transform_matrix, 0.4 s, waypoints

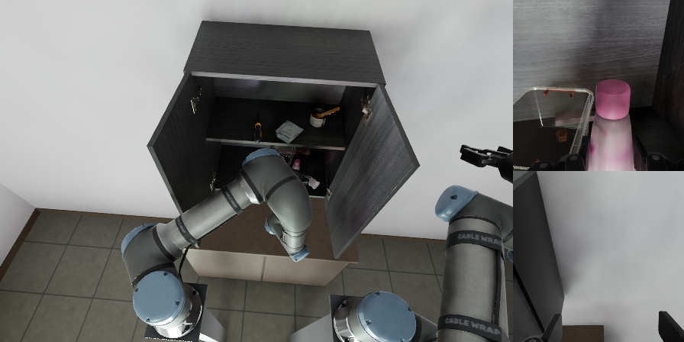R 376 -505 656, 84 -1 -54, 0 -100 2, 88. L 652 -111 125, 92 -17 -34, -18 -98 0, 42. Camera -104 45 1180, 57 2 -82, 7 -100 2
right matrix: 0.542 0.001 0.840 0.376 0.018 -1.000 -0.010 -0.505 0.840 0.020 -0.542 0.656; gripper: 0.088
left matrix: 0.337 -0.176 0.925 0.652 -0.057 -0.984 -0.167 -0.111 0.940 0.004 -0.342 0.125; gripper: 0.042

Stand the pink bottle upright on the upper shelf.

left matrix: 0.338 -0.175 0.925 0.633 -0.057 -0.985 -0.165 -0.105 0.940 0.003 -0.342 0.160; gripper: 0.001
